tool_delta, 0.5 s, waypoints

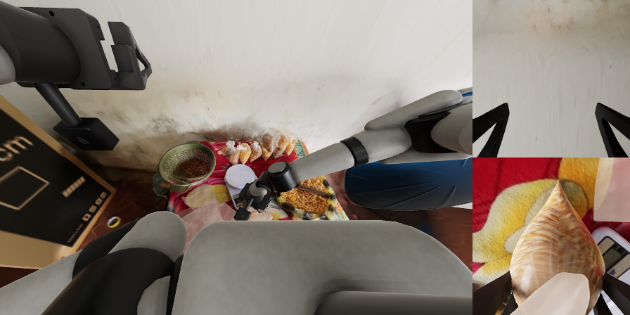R 72 522 231, 0 100 -3, -84 1 55, 60. L -192 53 255, -2 33 95, -100 -1 -2, 89. Base. Camera 575, 1 72 70, 100 -1 0

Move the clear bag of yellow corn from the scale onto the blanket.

R502501498499500499455 L500500500500500500500 B500500500
